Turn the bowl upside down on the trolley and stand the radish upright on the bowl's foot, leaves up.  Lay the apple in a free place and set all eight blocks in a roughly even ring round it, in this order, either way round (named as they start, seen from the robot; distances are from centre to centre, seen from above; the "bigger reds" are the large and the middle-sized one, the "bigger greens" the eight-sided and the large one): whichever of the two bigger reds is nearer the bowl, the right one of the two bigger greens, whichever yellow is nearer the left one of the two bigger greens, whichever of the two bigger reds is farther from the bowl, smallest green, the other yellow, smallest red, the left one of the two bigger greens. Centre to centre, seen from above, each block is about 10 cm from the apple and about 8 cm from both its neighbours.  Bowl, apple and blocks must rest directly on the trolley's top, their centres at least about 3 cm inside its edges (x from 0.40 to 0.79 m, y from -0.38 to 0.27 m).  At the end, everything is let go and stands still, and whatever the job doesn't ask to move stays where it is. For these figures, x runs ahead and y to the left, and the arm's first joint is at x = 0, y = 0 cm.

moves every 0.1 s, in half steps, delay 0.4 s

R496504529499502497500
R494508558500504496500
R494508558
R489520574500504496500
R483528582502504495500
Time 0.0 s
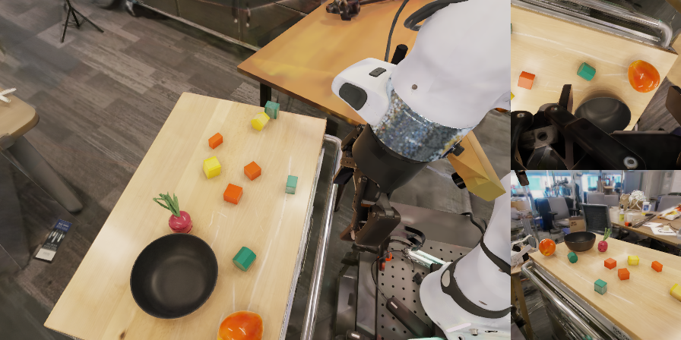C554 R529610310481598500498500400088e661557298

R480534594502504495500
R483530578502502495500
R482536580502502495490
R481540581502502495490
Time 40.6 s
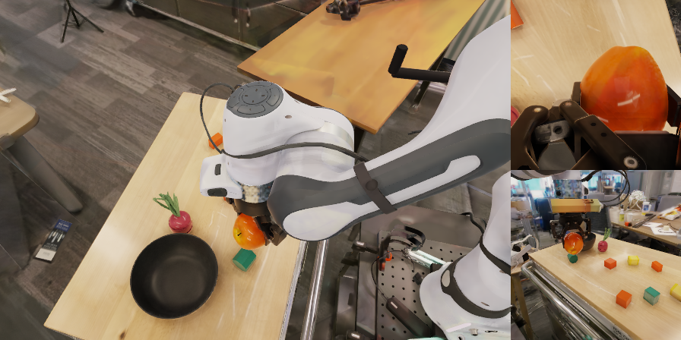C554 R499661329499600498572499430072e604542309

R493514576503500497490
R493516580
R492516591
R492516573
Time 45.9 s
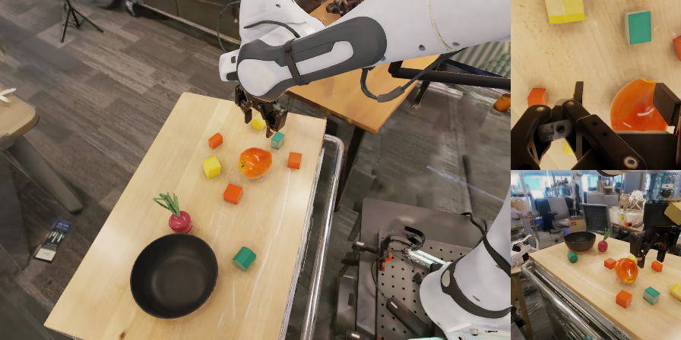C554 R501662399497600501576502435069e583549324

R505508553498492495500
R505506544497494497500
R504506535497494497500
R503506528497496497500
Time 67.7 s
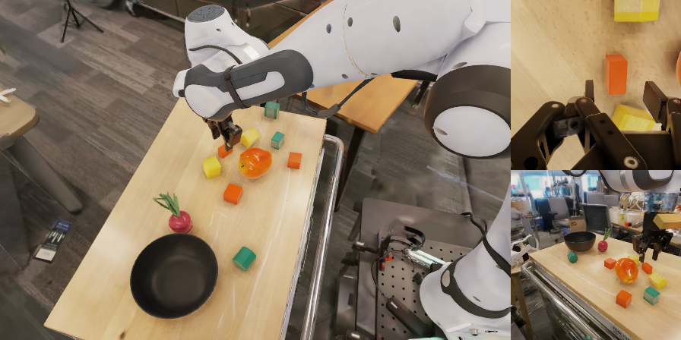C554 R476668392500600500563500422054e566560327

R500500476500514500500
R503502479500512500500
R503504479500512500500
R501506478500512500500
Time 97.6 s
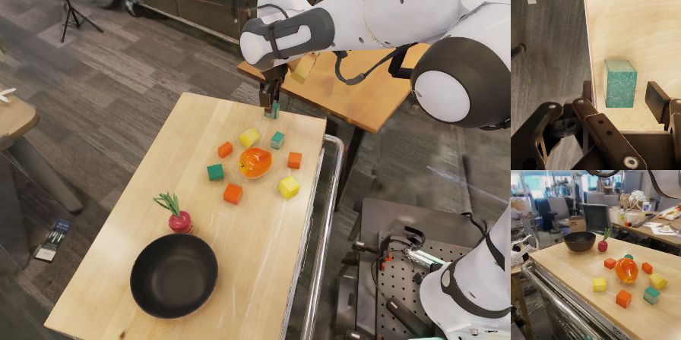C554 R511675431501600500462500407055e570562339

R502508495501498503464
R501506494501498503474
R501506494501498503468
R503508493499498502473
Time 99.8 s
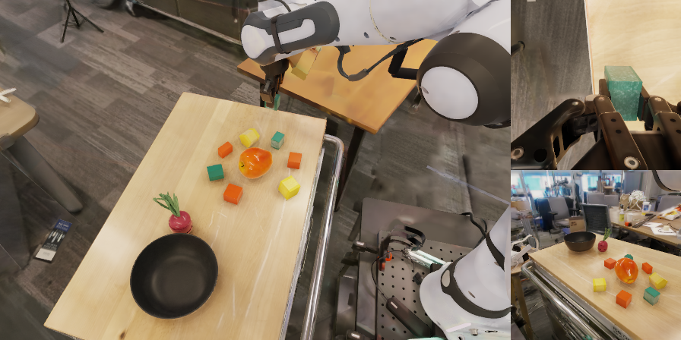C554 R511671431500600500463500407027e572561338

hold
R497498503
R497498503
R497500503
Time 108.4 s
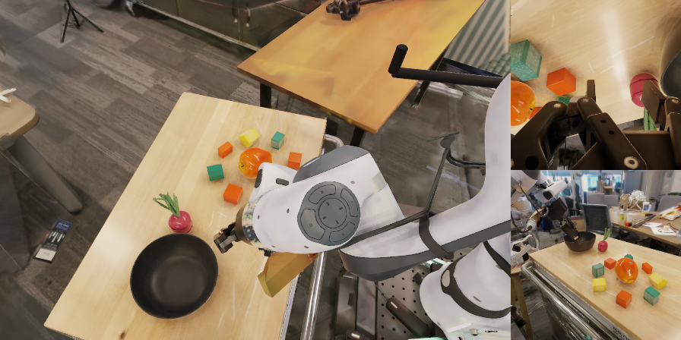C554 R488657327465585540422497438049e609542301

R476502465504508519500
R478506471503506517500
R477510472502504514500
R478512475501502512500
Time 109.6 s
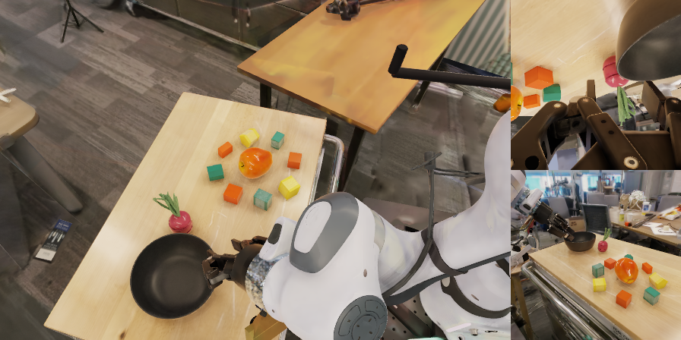C554 R482656315452569554416483448049e605542298

R492510488
R495508491
R497504492
R499502493
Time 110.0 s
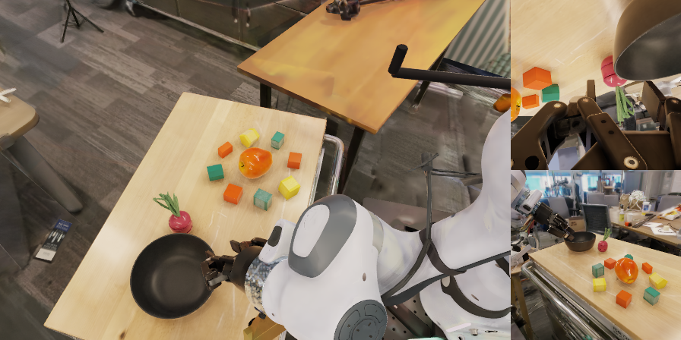C554 R482656315451569554417482448049e605542298

R500500496
hold
hold
hold
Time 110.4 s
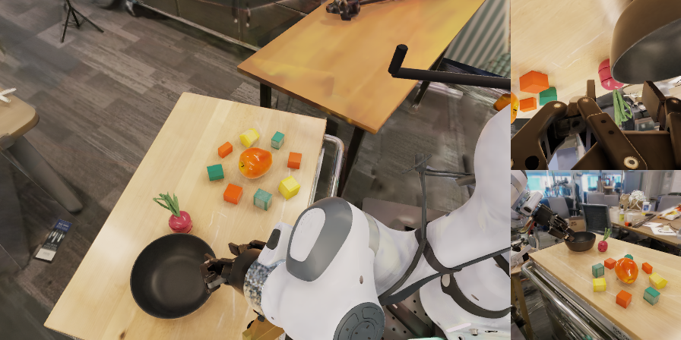C554 R481657314451569553417481447049e603542299

hold
hold
hold
R493518510
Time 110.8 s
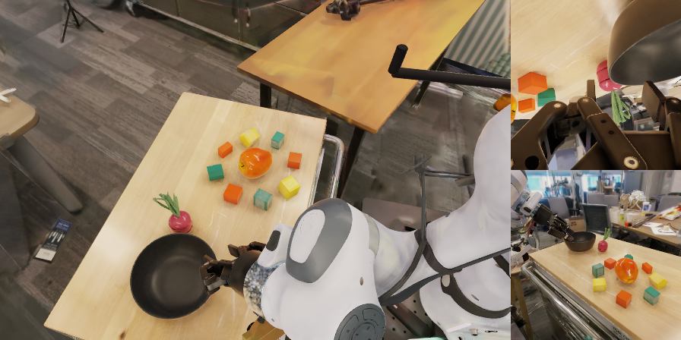C554 R481658313450569553417481447049e603542299

R486534518
R486538518
R480544520
R476540520
R476534520
R478530519
R483520514
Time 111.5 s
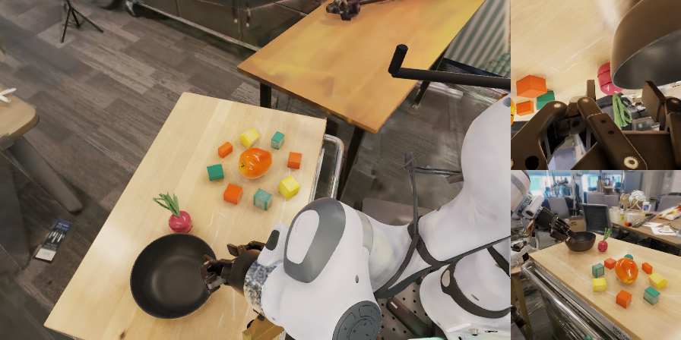C554 R480661315449569552418481446049e599543301

R485516515
R485514515
R486514518
R486516518
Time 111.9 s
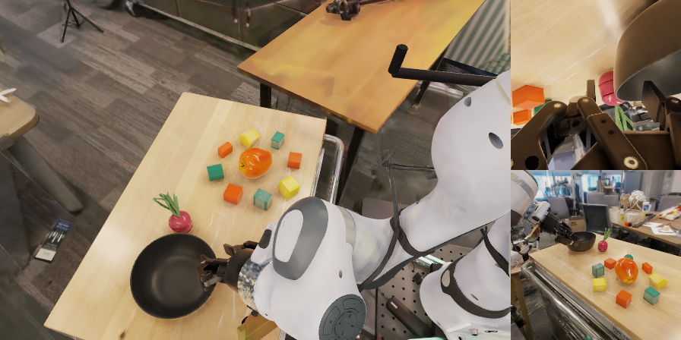C554 R478665317450569552418480446049e594543303

R486514518
R487510514
R491506511
R494502508
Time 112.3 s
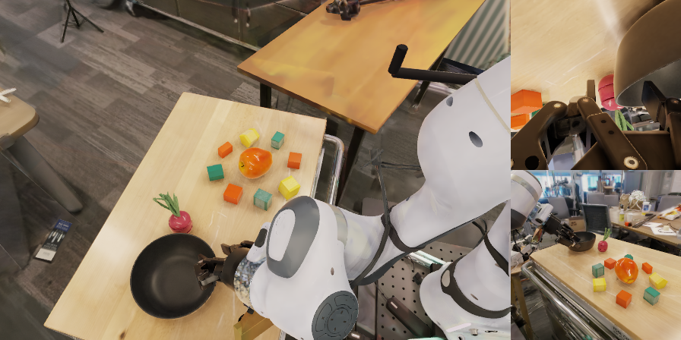C554 R476668318450569551418480446049e591544305

R496500509
R496500509
R496500509
R498500505
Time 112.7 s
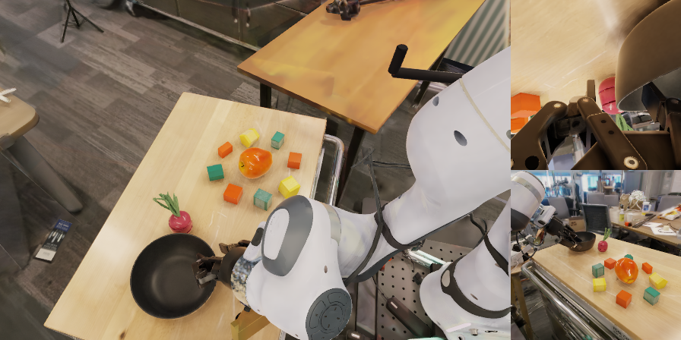C554 R475669319450570551418480446049e589545306

hold
hold
hold
hold
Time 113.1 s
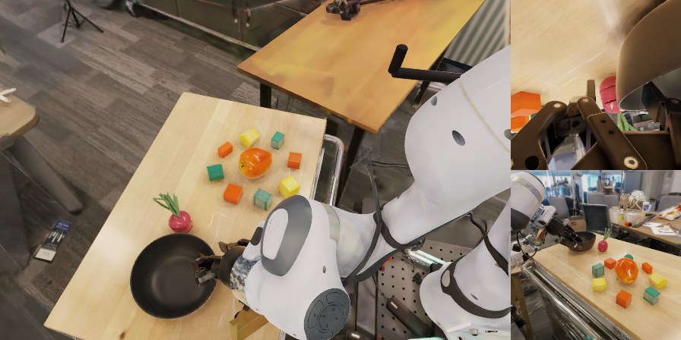C554 R475669320450569552417481447049e589545306

hold
hold
hold
hold
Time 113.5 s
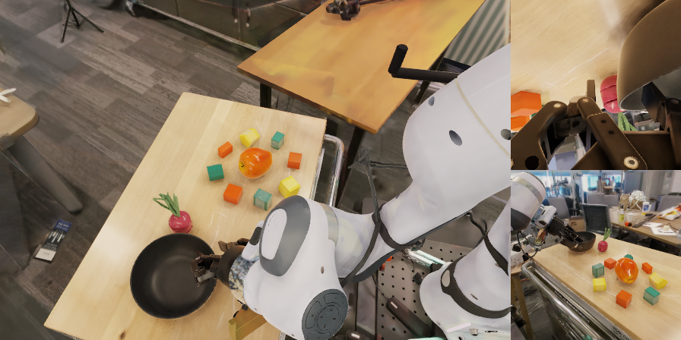C554 R475669320450569553417481447049e589545306

R500500500500500500460
R500500500500500500460
R500500500500500500460
R500500500500500500464
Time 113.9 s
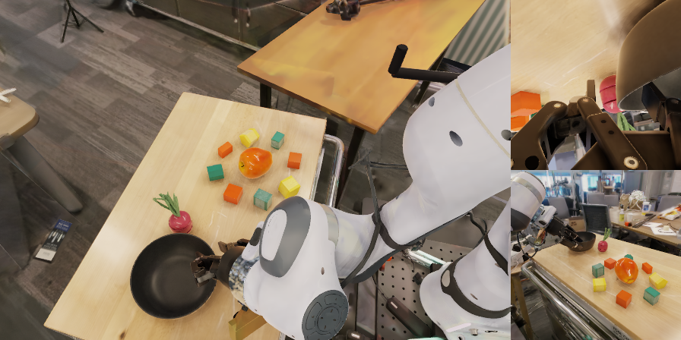C554 R475669320450569553417481447049e589545306

R500500500500500500474
R500500500500500500484
R500500500500500500494
R500500500500500500494
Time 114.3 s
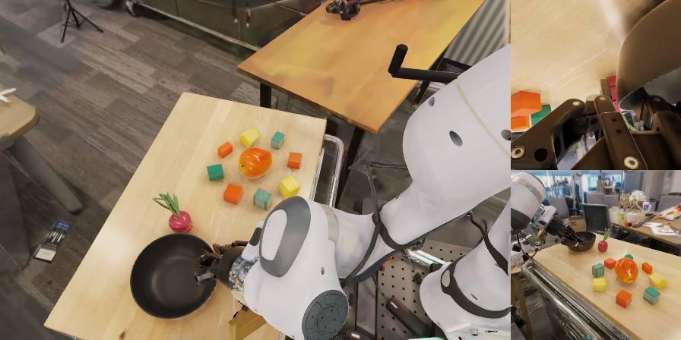C554 R475669320450569553417481447021e589545306

R500500500500500500495
hold
hold
hold
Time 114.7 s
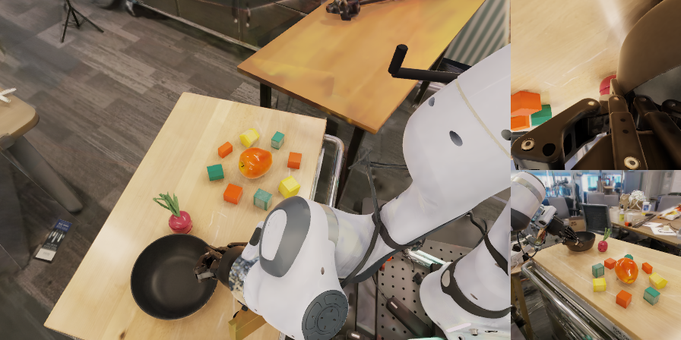C554 R475669320450569553417481447006e589545306

hold
R500494500
R500488500
R500458500
R500428500
R503396499
R505372498
R510380498503492497495
R512398499504490495495
R516430498512478492495
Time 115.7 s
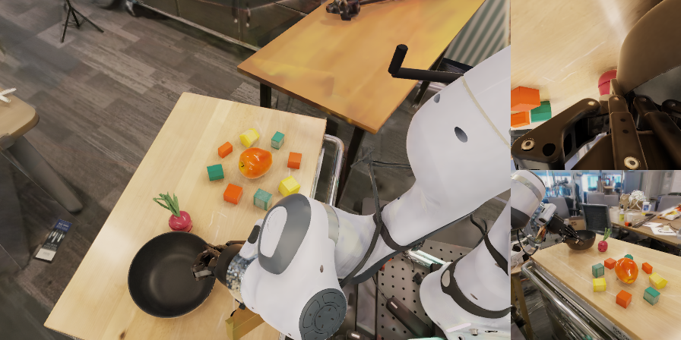C554 R474666320451569553417481448006e591544305

R519454497519468487495
R519468496525462483495
R515472496530458483495
R511470494533456484495
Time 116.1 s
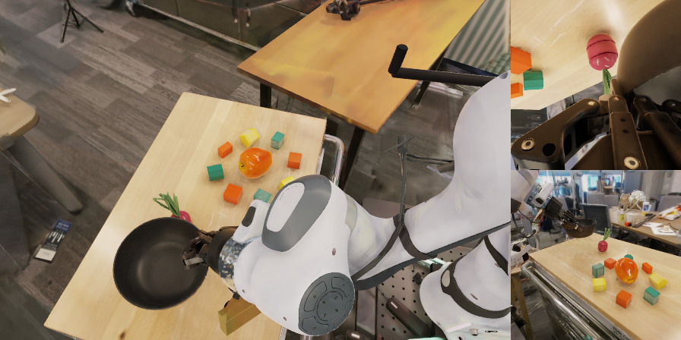C554 R472650320450568554418482446006e600542301

R510468493533454484495
R508468492536456483495
R507466490536456483495
R507468490538456484495
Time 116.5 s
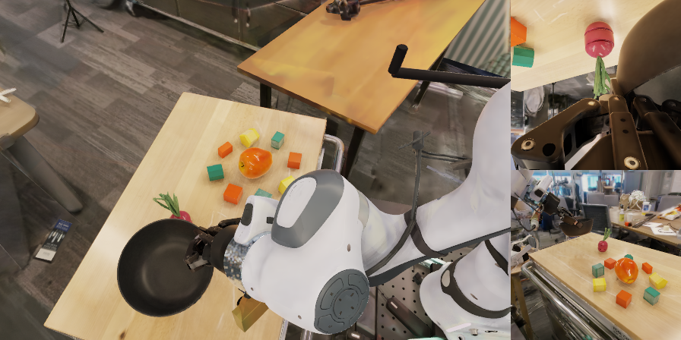C554 R472646320445565553429498430006e604542299

R506468487538458484495
R507470485538458484495
R505472483540458485495
R504472482540460483495
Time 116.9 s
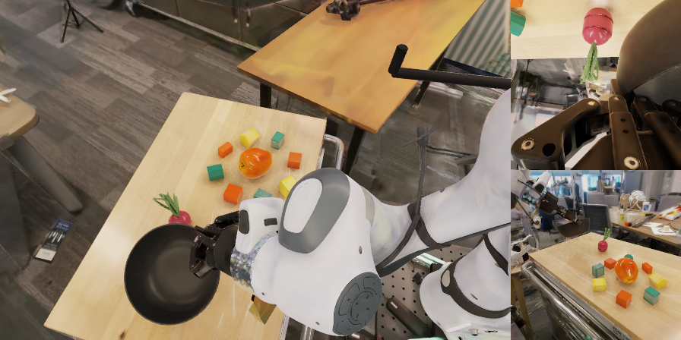C554 R472644319440561553443514419006e606542299

R504472482542460484495
R504472480542462484495
R503472479544462485495
R503474479544464485495
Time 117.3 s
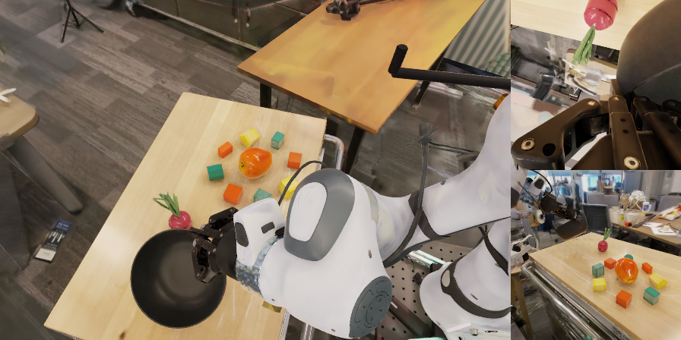C554 R470641317434555551463536414006e607542298

R502474481546464485495
R501474483548466486495
R501474483548466486495
R501474483550468487495
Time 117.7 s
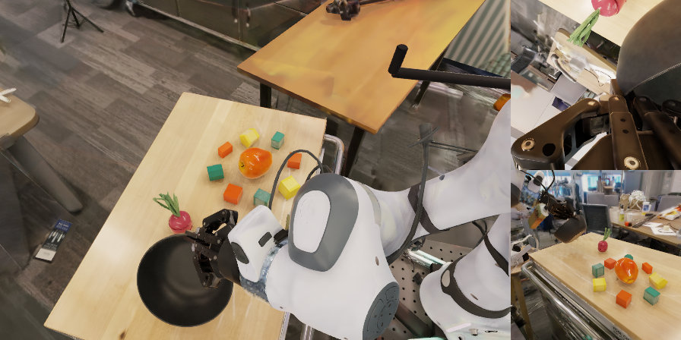C554 R469639315430551550480553418006e607542298

R501474483550468487495
R499474482552470486495
R499476482552470486495
R499478482552472486495
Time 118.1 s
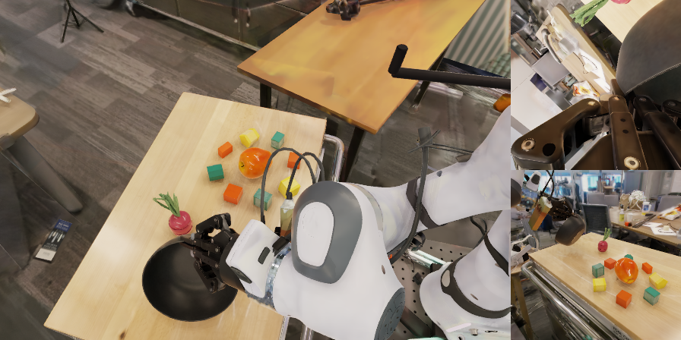C554 R468638312424545547500572431006e607542297

R499480482553472489495
R499482482553474489495
R499486482553474489495
R497488481554476487495
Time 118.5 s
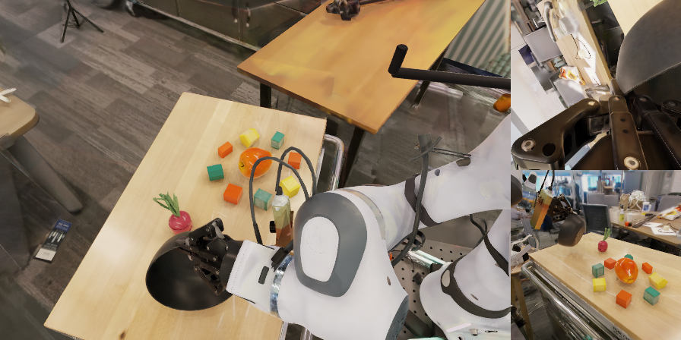C554 R466636310420540546512584448006e607542297

R495490482554476487495
R495492482554478487495
R495494482554478487495
R495496482556480488495
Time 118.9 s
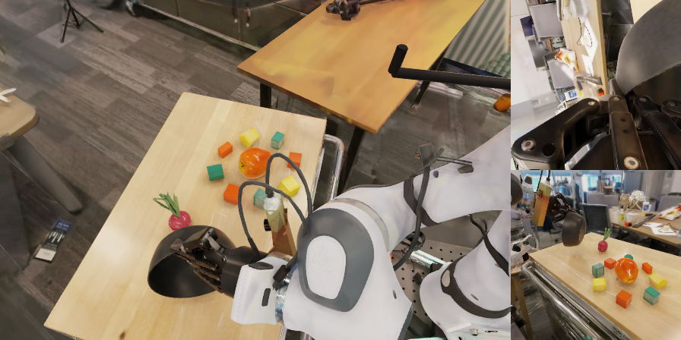C554 R465634307416533544522593472006e607542296

R496496481556480488495
R496498481556480488495
R496500481556482488495
R495500482558482488495
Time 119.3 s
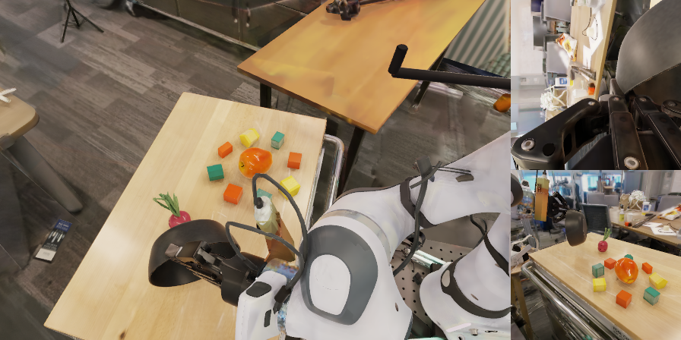C554 R463633305413527542529596499006e606542296

R495502482558484488495
R494506484557484490495
R494508484557486490495
R499520488550488491495
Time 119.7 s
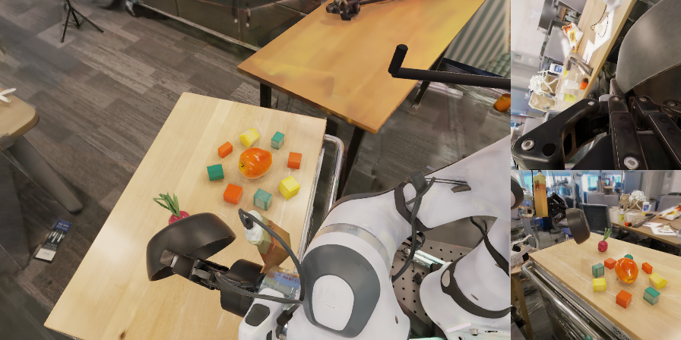C554 R462633302410520539533591527006e604542296

R500530491545490492495
R502550496531494494495
R503562499519498496495
R504564500512500497495
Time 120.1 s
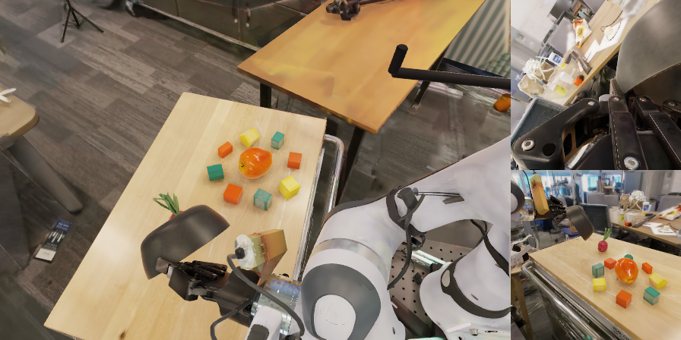C554 R460633300408514537533579552006e601543297

R503550499509500495495
R503542499508500497495
R503532499508498497495
R503528499507498499495
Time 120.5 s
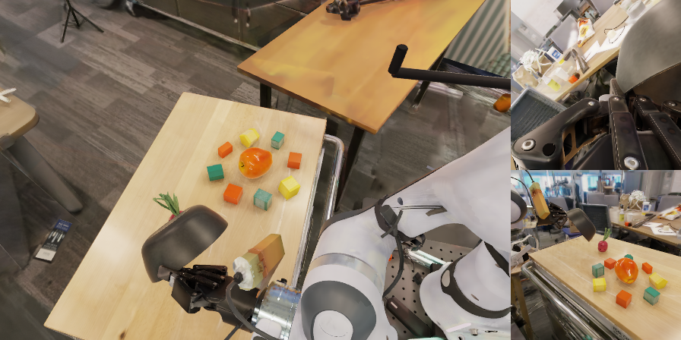C554 R460639299407511536532571563006e595544299

R504526502505500498495
R504518502
R504516502
R503514499
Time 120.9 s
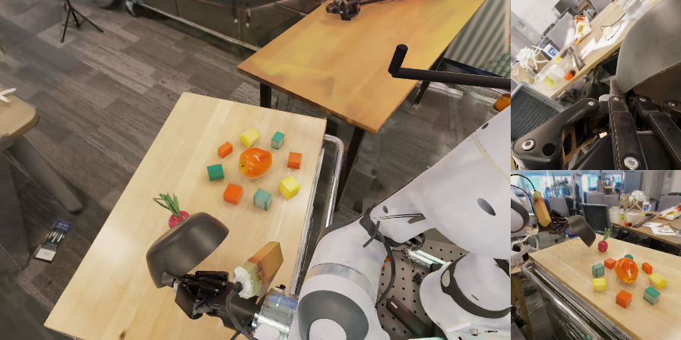C554 R460646299407511536533570563006e589545302

R502516501
R502518501
R502514501
R504508502
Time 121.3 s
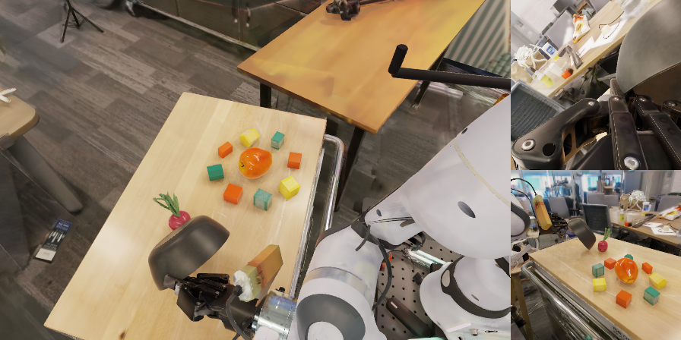C554 R460649299407511536533570564006e586546303

R502504501
hold
hold
hold
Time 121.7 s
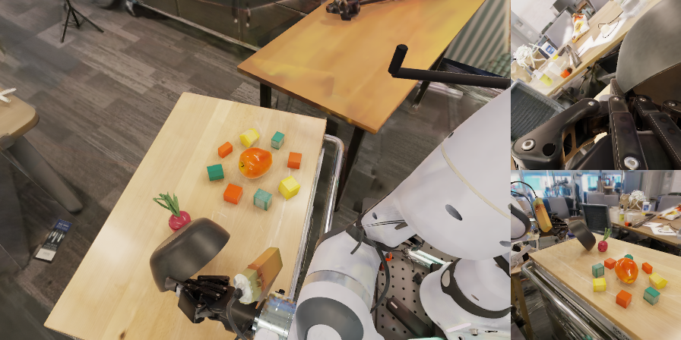C554 R460652299407511536533569564006e584547304

hold
R503500503
R502500505
R502500505
R503500503
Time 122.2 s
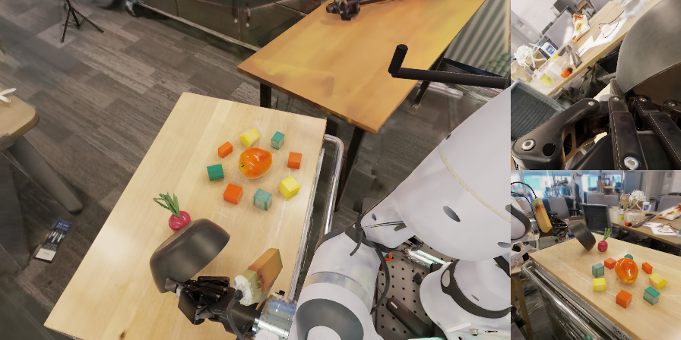C554 R460652298407511536533569564006e583547304

hold
hold
hold
hold
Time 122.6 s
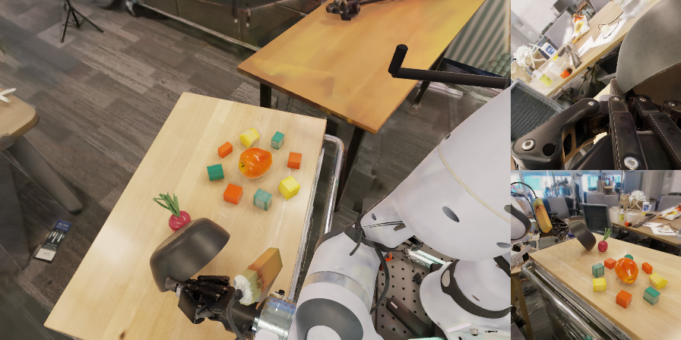C554 R460652299407511536533569564006e583547304

hold
R498492495500500500517
R494486489500500500517
R491482481500500500535
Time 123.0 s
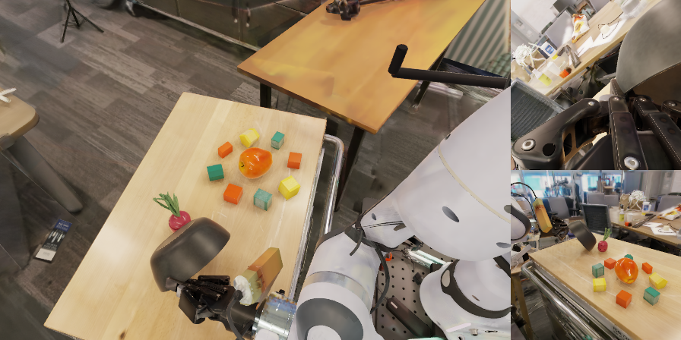C554 R460652299407511536533568565006e583547304

R488478477499500497526
R494494469494502489519
R503512464490502478510
R510528458487504475500
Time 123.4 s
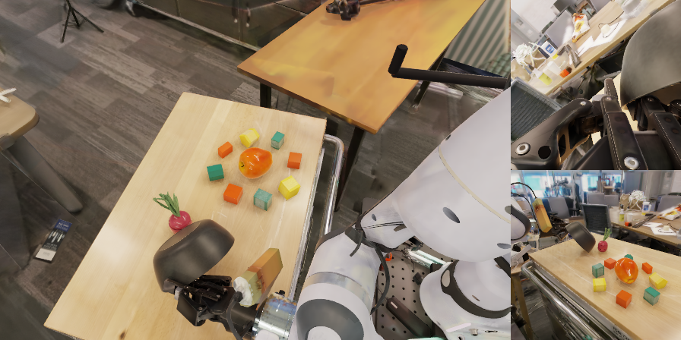C554 R460652298407511536533568565021e583547304

R516536455487504475500
R518544455488504477500
R517550457488504477500
R513558460488504477500
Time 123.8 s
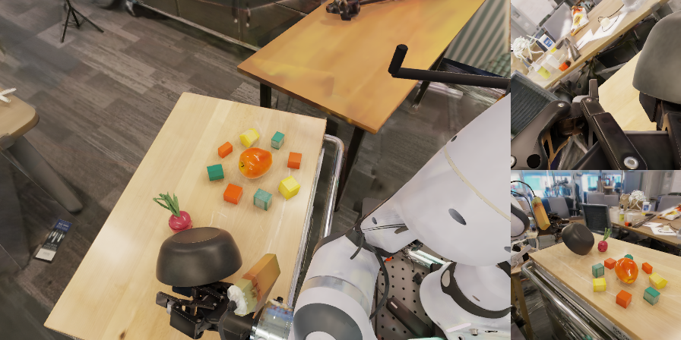C554 R460653293408518534537567565045e584547303

R511564461488504477500
R506564468487504479500
R502560470488504482500
R500554476490504483500
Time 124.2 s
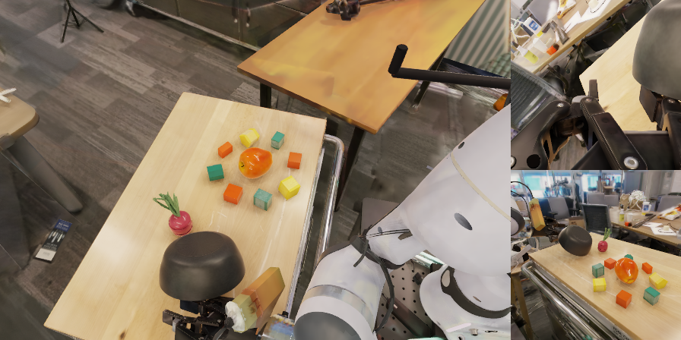C554 R463659287410527533543565563045e583547302

R499550478490504483500
R500548480491504485500
R500546480491506485500
R507536479492506488500
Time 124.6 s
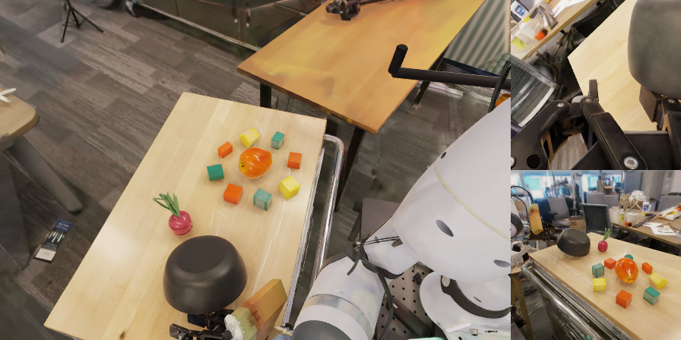C554 R465665284412533533547564561045e580548302

R516526479491506490500
R522516479492504492500
R529508478494504495500
R537506481495504496500
